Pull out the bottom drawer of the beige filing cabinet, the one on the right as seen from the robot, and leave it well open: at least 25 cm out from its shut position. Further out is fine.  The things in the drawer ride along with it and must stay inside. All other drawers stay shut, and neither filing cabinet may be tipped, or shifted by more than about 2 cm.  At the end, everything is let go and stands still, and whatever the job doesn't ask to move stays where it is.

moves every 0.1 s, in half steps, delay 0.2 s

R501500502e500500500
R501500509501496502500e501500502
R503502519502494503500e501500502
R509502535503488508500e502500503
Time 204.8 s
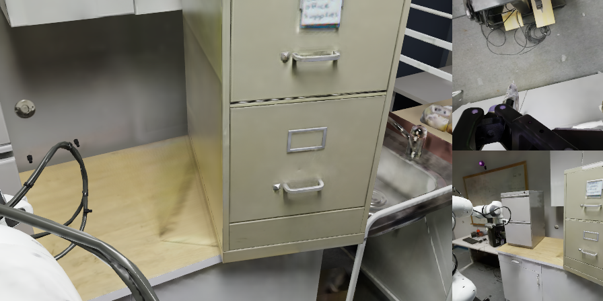C531 R421649360512599491402510484088e485577271

R514502550505484511500e504500507
R523504567509480513500e506500508
R528504578511476517500e506500508
R533504586514472517500e507500510
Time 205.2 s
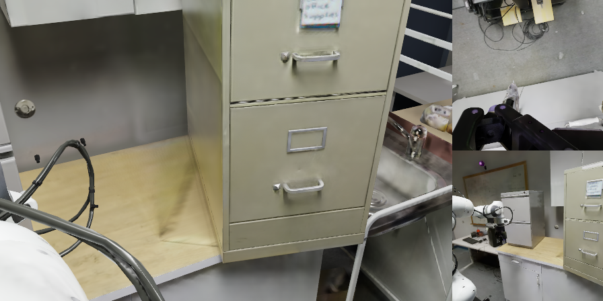C531 R421649364509599493403507479088e485577272

R539502594516468516500e507500510
R546500602518464517500e508500512
R552500607522462514500e508500512
R563498612525460512500e511500512
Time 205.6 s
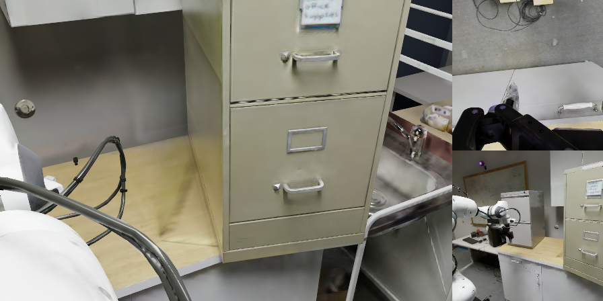C531 R426650376501600500406501466088e487576273

R572496615528458510500e511500512
R582494616532456508500e512500511
R593492618534456504500e512500511
R602490617536456500500e512500511
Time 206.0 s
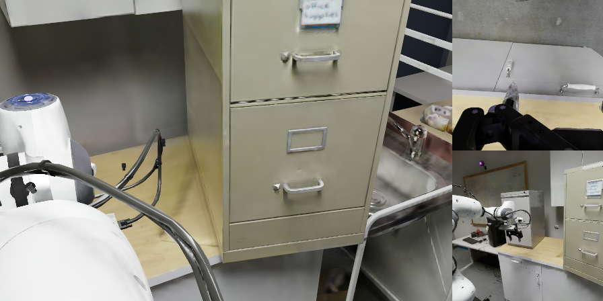C531 R435649392493599511414499449088e488576275

R613488615538456496500e514500510
R619486610539456491500e514500510
R628484605542456487500e516500509
R636482599543456481500e516500509
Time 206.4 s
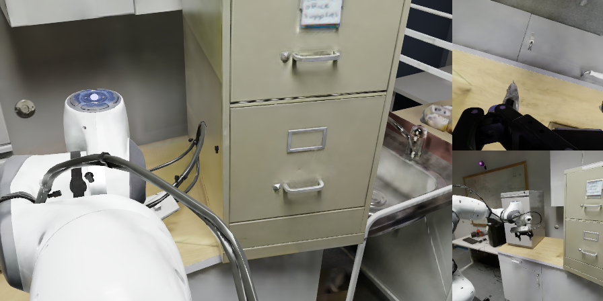C531 R450648410487596527427509432088e490576277

R642480590542458477500e514500507
R648478582541460471500e514500507
R651478572541464468500e516502506
R653476564539466465500e515502504
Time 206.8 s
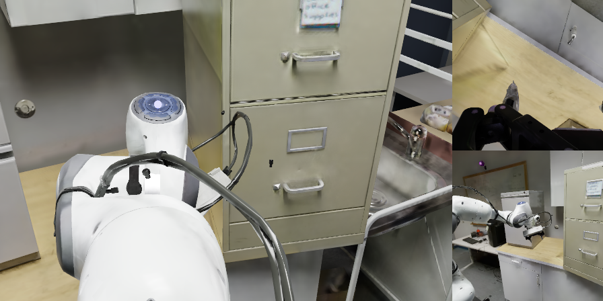C531 R471645424488589543444529423088e492576278

R654476554537468461500e515502504
R654476544534470458500e513502506
R650474534531474456500e512502504
R645476526528476455500e512502504
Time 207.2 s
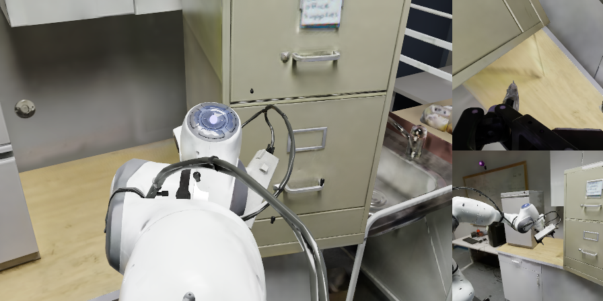C531 R494641434493581558463552423088e495577279

R638476519526478456500e512502504
R630476512523482456500e511502502
R621478506520484458500e509502503
R609480502517486460500e508502502
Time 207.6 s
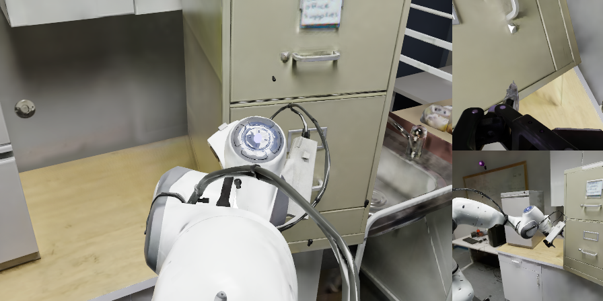C531 R515638437502573568484568428088e496577279

R597482498514488464500e508502502
R584484497512490468500e507500503
R570486497508492473500e505500504
R554488498507496478500e504500502
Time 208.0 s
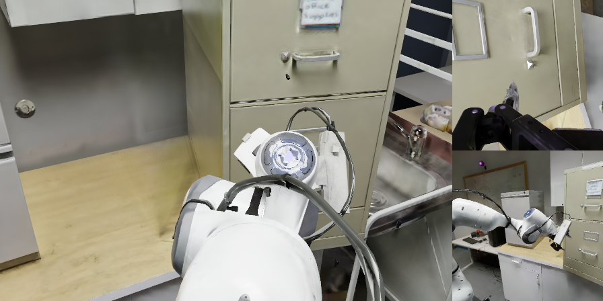C531 R532635437510566574502575433088e498577279

R538490499506496484500e502500503
R524494501505498489500e502500503
R516496502503498493500
R511498502
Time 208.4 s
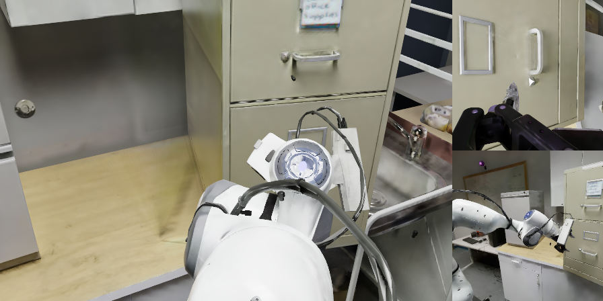C531 R539634437514563576511576436088e498577279

R509496503
R508496502
R508496502
R507498503
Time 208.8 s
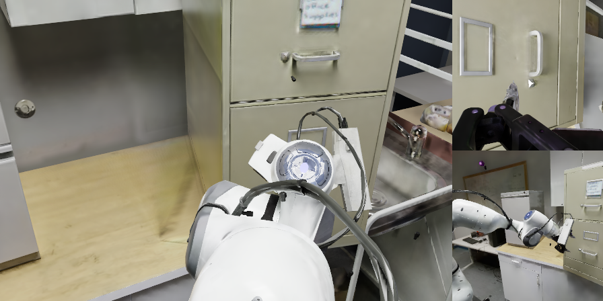C531 R539634436515563576512576436088e499577279

R504498502
hold
hold
hold
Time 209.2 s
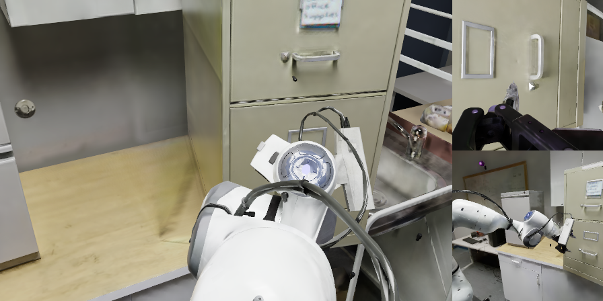C531 R541633436516562577513576436088e499577280

hold
hold
hold
hold
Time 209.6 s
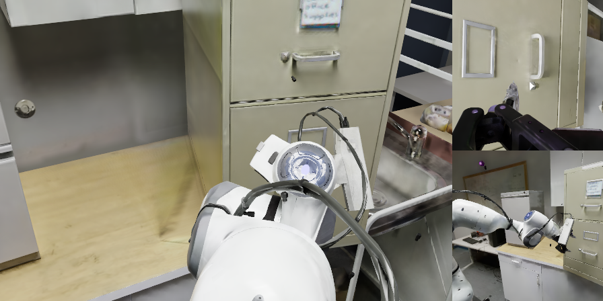C531 R540633437516562577513576436088e499577280

R507516524500500500460
R513532549500500500460
R519542564500502500460
R523546581501502497460
R525546592499502496462
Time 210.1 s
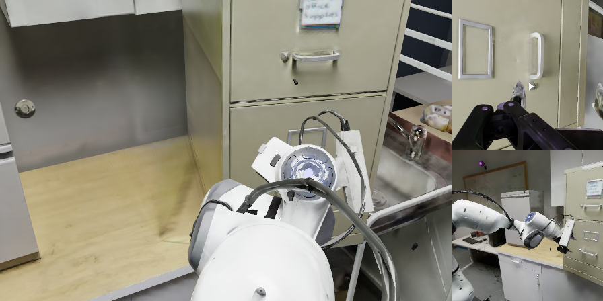C531 R541636439514562577512577437072e499577283

R525540592501502494471
R526540593500502493480
R526542593498502494489
R521542589
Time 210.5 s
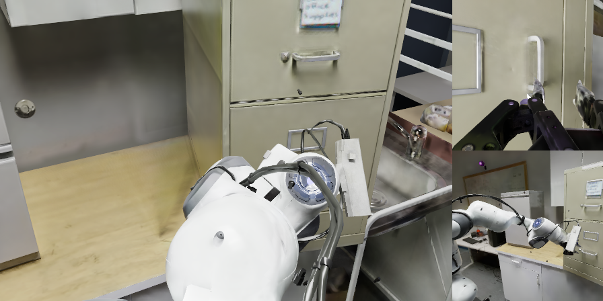C531 R543644448514561578511577437036e494579297

R514534572
R513532563
R512526554
R509522549501496504500e514524546
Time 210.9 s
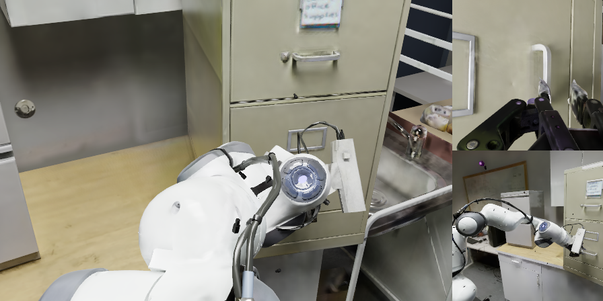C531 R546650458518561577513576437029e488583311

R507520546501496504500e521520539
R505516540501496504500
R508512533
R507510532
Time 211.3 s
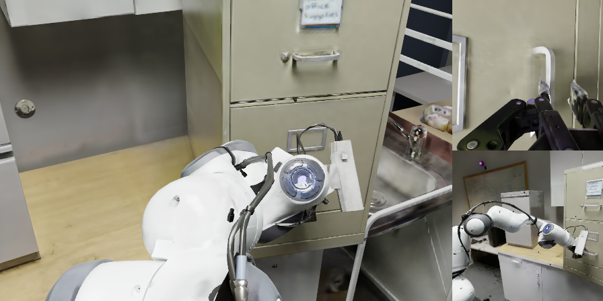C531 R547654463518561577513576436029e488586317

R504510531
R504510531
R503508529e524512518
R502506525e523510513
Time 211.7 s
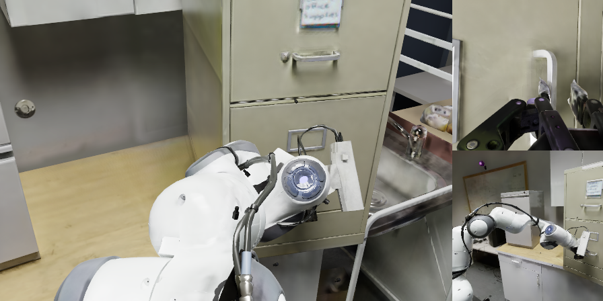C531 R548656465518561577513576436029e489588320

R505502518
R506496513
R503494512
R501494512
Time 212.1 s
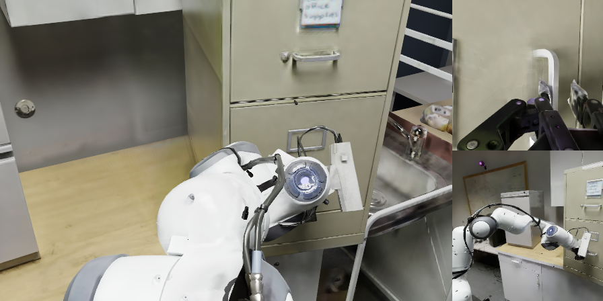C531 R548657467517561577514576437029e491589321

R501496512
R502498511
R503500508
R501502504
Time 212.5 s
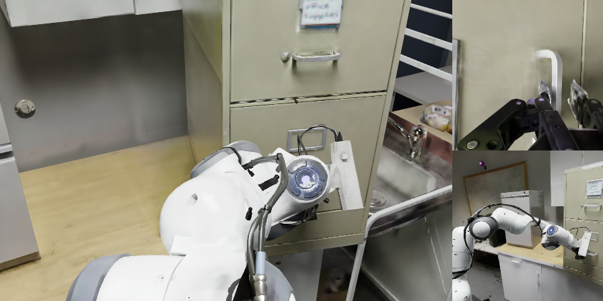C531 R548656468517561577514576437029e491589321

hold
hold
hold
hold
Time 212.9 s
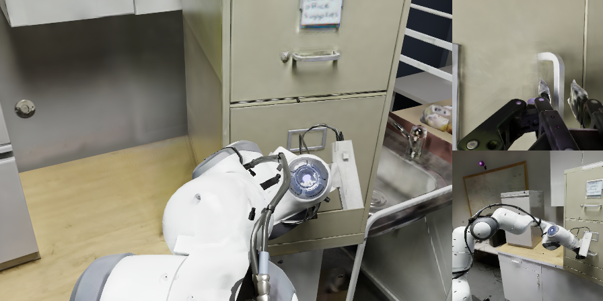C531 R548657469517561577513577437029e492589322

hold
R499500498490498499471
R499500498483498497471
R501502497484500498473
R499502498490500499483
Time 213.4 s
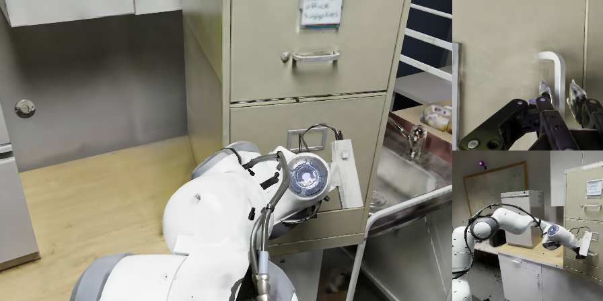C531 R548657469517562576513575436022e492589322

R500500486496500501488
R504498471498500501488
R509498441498500501488
R515498411
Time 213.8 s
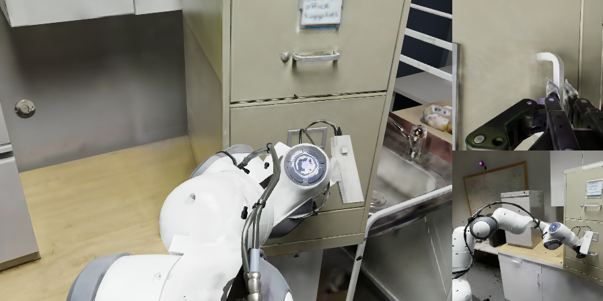C531 R549657469517566574514572432013e491589322

R521498383
R526498358
R527498350
R527498342
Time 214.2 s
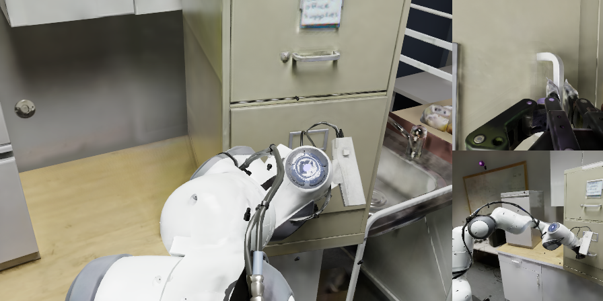C531 R549657465517566573514572432013e491588319

R529498339
R528498344
R528498344
R529498341
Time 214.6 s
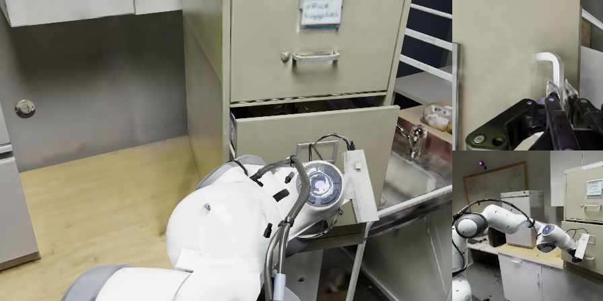C531 R552657452517566573514571431013e493583309

R528498347
R529498346
R528496344
R527496350
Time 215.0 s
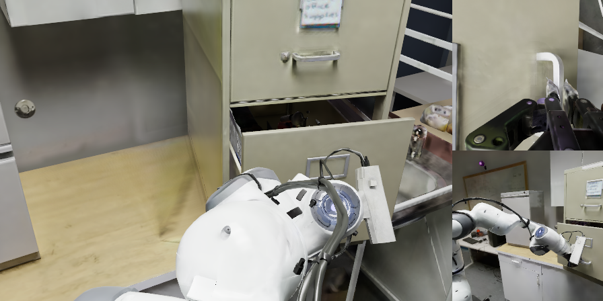C531 R555657437517567572514571431013e495579297

R528496347
R528496347
R526496355e521506351
R526496365e520510357
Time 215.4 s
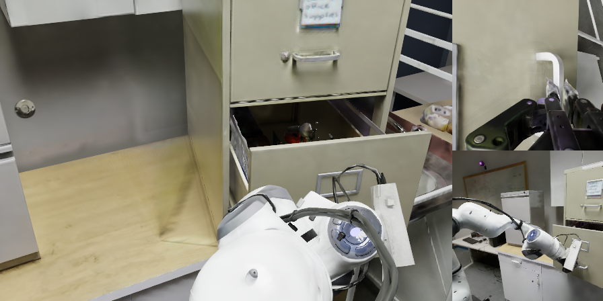C531 R558657423516567572513571431013e497577284

R523496379
R518496394
R516496408
R514496423
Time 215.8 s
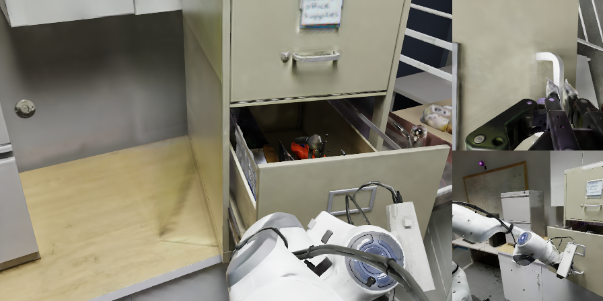C531 R560657410517568571514570430012e499577271

R511496433e512518420
R511496440e512518425
R510496443
R508496444507500503490
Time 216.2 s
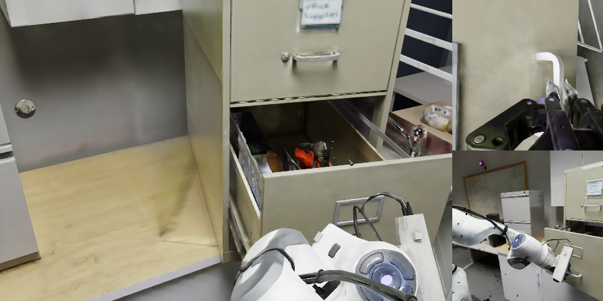C531 R562657404517568571514570430012e499578265

R509496446507500503490
R509496448507500503490
R508496454
R506496458
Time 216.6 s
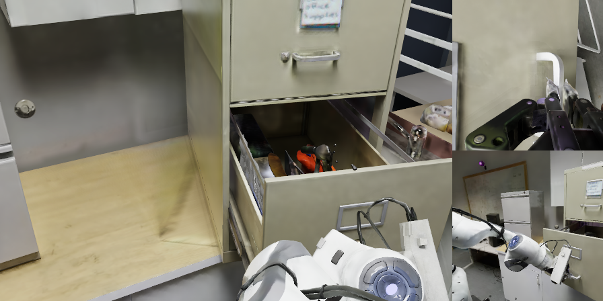C531 R562657400517568572514570430012e500579261

R506496462
R504496463
R506496465
R506496465
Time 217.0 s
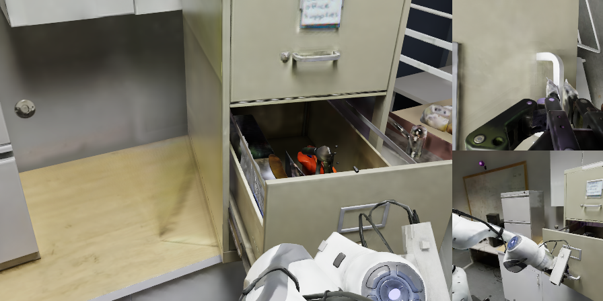C531 R562657399517567572514570430012e500579260

R506496465
R506496465
R506496465
R506496465
R506496465
R506496465
R506496465
R504494463504500502523
R504494463504500502523
R505492461504500502523
R492496467504498502514
R478492467502496503506
